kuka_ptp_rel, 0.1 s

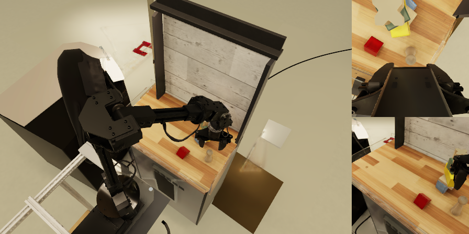R joints -23 4 26 2 60 -51, 264 -113 103, 0 0 -100, 44 -90 0, 43. Camera -64 -225 717, 46 34 -82, 58 -82 -1

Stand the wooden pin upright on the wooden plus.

PTP_REL {A1 -0.11, A2 0.37, A3 0.32, A4 0.02, A5 -0.64, A6 -0.18}
GRIP(43.5)
